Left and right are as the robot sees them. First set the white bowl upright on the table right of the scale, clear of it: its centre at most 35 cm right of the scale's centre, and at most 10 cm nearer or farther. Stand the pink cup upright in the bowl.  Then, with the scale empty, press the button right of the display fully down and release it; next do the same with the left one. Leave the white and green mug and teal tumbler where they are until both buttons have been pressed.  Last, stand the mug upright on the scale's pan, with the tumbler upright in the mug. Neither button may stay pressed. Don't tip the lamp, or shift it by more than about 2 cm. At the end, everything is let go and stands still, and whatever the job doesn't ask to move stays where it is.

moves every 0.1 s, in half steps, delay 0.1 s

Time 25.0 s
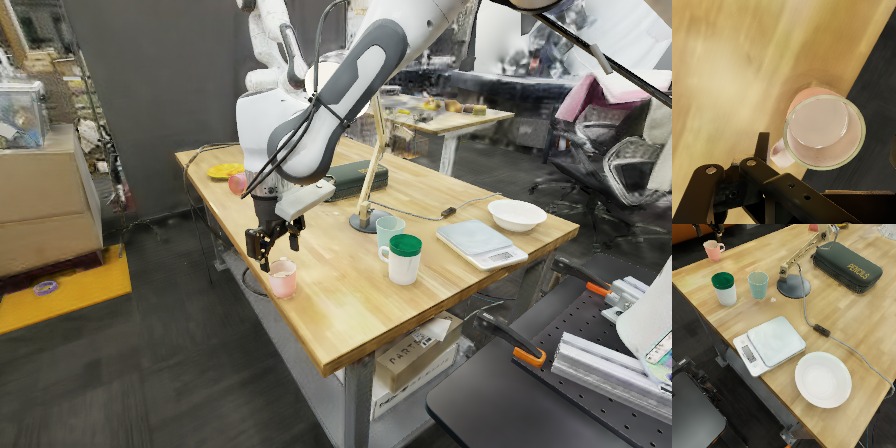C529 R466610402502600499443500418087e560477381

R491534504503500505500
R489528505503498505500
R489524505503498505500
R489522505503498505500
R489522506505498505500
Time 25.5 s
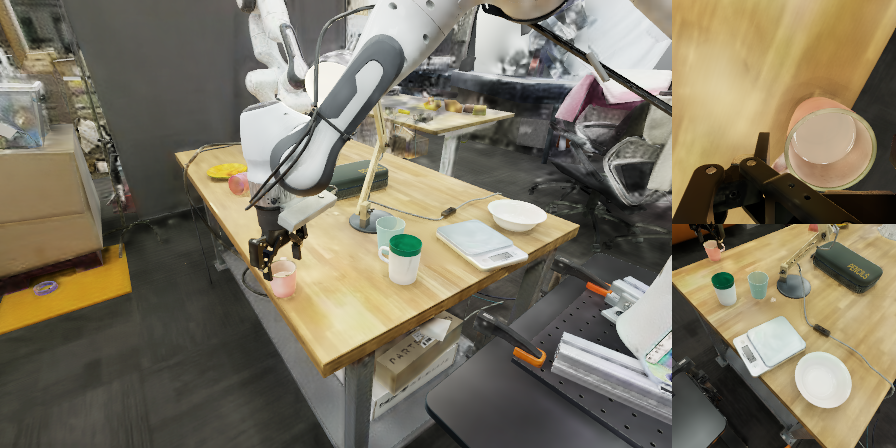C529 R467615402502600498443499418087e559480382

R489522506505498505500
R489520506505498505500
R489516506505498505500
R489510506505498505500
R489506506505498505500
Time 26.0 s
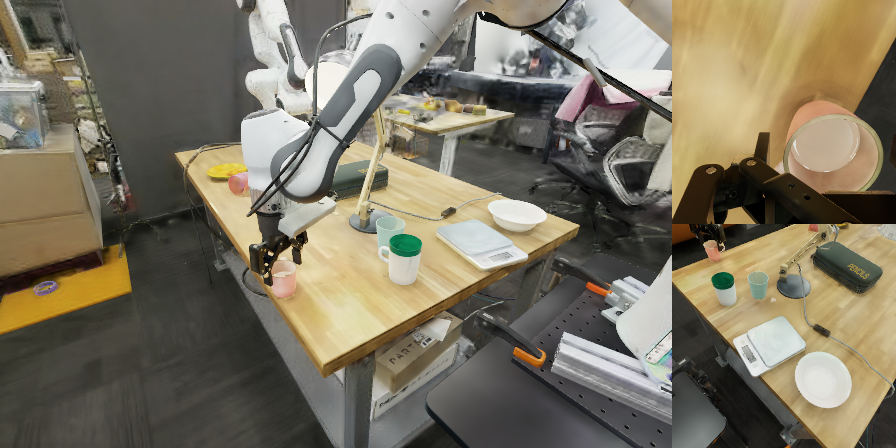C529 R467617402502600497443499418087e558481382

R489504506505498505500
R491502506505498505500
R493502506505498505500
R497502503
hold
